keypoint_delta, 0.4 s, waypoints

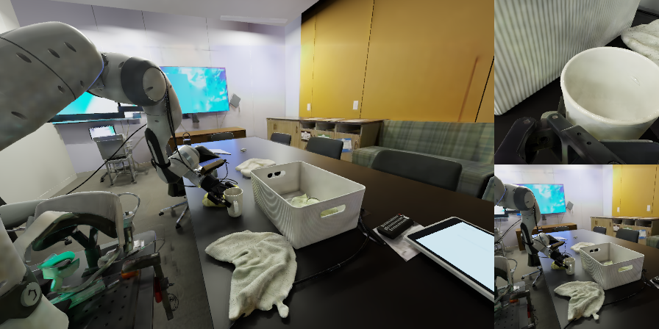R -73 379 694, 80 44 -41, -46 0 -89, 77. Camera 445, -2 30 95, 100 5 0

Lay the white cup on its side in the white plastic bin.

R507409478482500464518500536
